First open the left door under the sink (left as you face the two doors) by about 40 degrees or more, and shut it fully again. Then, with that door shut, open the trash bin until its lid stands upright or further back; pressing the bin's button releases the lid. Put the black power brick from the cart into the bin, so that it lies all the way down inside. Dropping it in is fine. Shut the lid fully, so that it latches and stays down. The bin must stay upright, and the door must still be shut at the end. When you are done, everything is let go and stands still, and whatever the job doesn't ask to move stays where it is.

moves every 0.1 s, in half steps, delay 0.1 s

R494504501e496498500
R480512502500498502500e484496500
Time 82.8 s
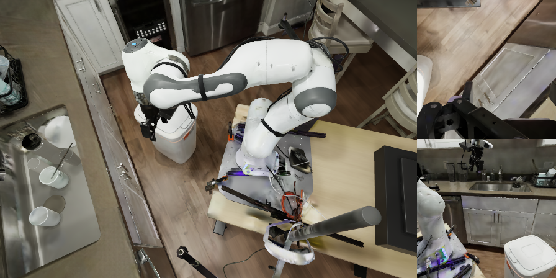C565 R459705350503597476467478408088e576636358

R455528505501494506500e466492502
R427548510503490510500e441488504
R398570513505484513500e415484507
R378592517506480515500e390484509
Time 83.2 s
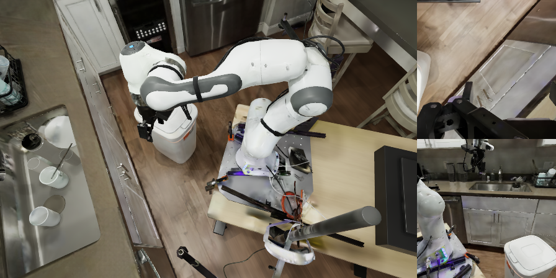C565 R453709350501597476470478407088e572635358

R361612521506476517500e370488512
R350630526508472519500e354494515
R344646530510468521500e339504517
R342660528512466523500e329516522
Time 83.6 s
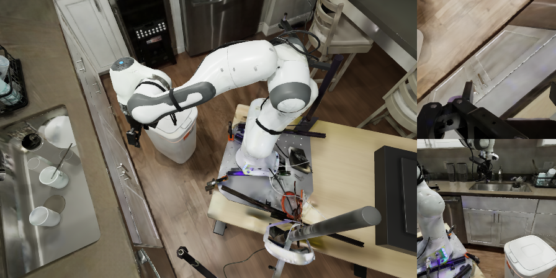C565 R435726352495598479481478404088e556634360

R344672526512464523500e322530525
R353682521511462525500e318546529
R364690516511462525500e320560531
R378694509511462525500e325574534
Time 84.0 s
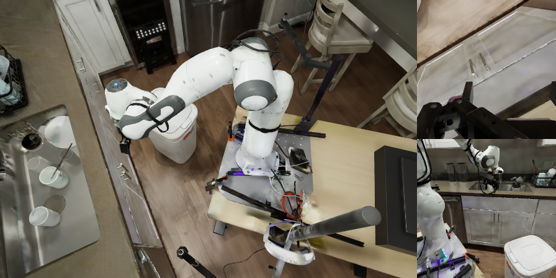C565 R416752355486597482500482402088e532638363

R395696507511464525500e335588535
R409692504509464525500e347598536
R426684500509466525500e361604536
R440672498509470525500e376608535
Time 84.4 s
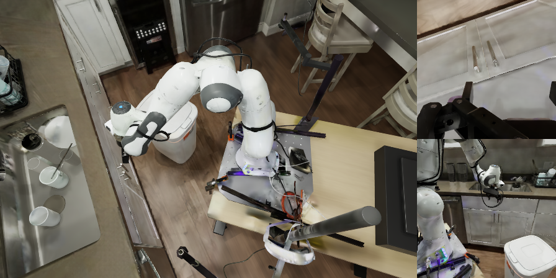C565 R404782356478596484518488402088e510649367

R452656497507472525500e394608535
R464638494508476523500e410602533
R472618495506478521500e427594528
R476594495506482519500e441582524
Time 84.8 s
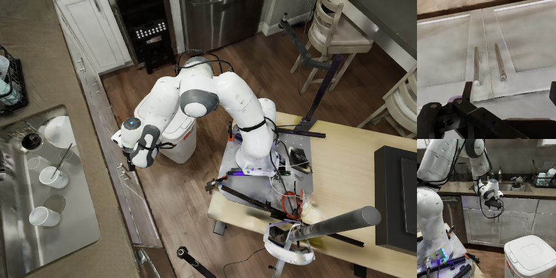C565 R400806355471594485531495405088e494663371

R480570496504486517500e457566522
R480542500503490512500e472546517
R480520502501494510500e485528512
R479502504501496508500
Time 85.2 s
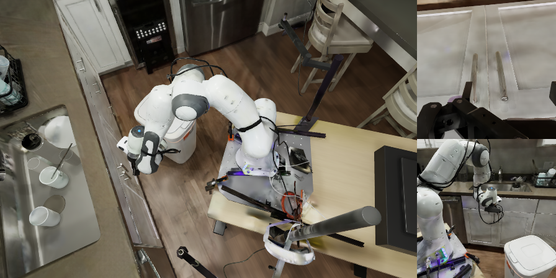C565 R400818353467593485537498407088e488672373

R481494504501498506500
R486492503
R488494503
R490494503
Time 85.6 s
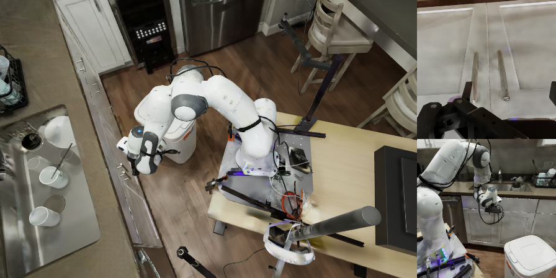C565 R399818354466593485538499408088e487673373

R490496501
R494498501
hold
hold
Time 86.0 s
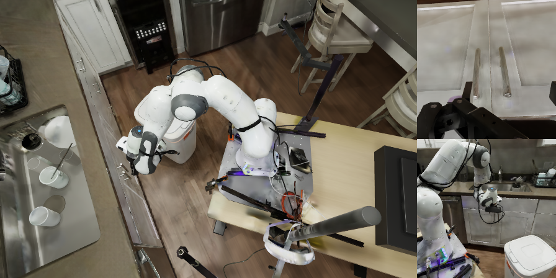C565 R398818354465592485539500408088e487673373

hold
hold
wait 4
R492522495500500500460
R487546491500500500460
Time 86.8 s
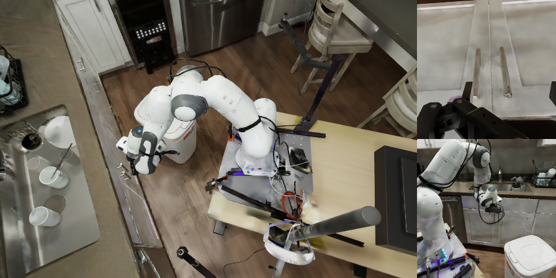C565 R398818354464592485539500408087e486674373

R475562485500500500460
R468572481500498500462
R460562480502498502473
R454550483502500502483
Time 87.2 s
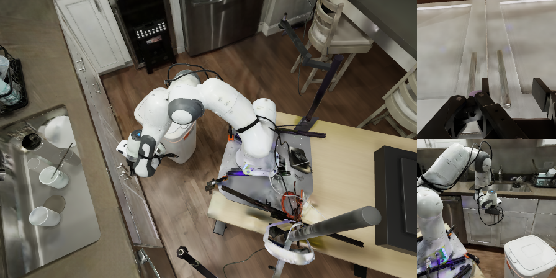C565 R396825351465592484539499408049e483680372

R451536485502500502493
R453526487
R467516492502500500493
R480510496502502498493
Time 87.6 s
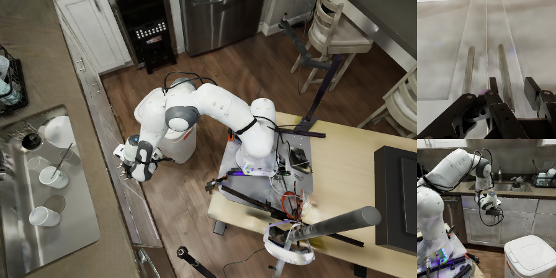C565 R389830348463591484539500408037e480687370

R492506501502502496493
R498504502
hold
hold
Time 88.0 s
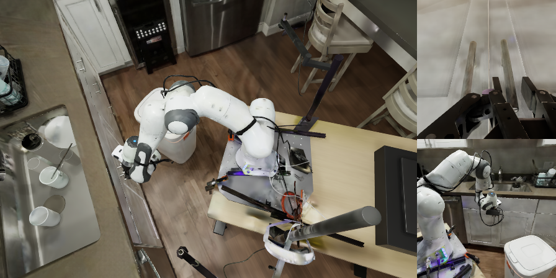C565 R387831348462591485540501408030e479689369

R502502500499502494500
hold
hold
hold
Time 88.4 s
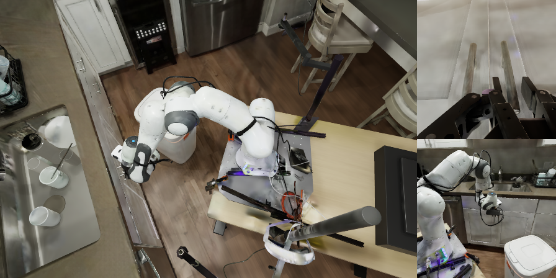C565 R387832348464592485539500408030e479689368

R504498500500500500470
R504498500500500500470
R504498500500500500474
R504498500500500500485
